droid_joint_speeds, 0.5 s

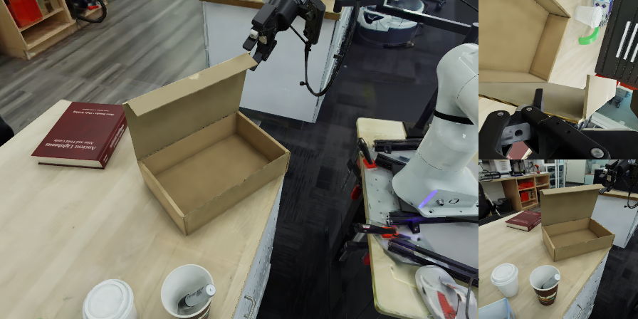R joints 13 -16 -39 -138 58 115 -41, 499 -34 278, 42 75 -51, 4 55 84, 88. Camera 404 617 640, 12 -68 -73, -98 -17 0

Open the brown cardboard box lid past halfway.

[0.00, 0.05, -0.01, 0.04, 0.06, 0.03, -0.07, 0.00]
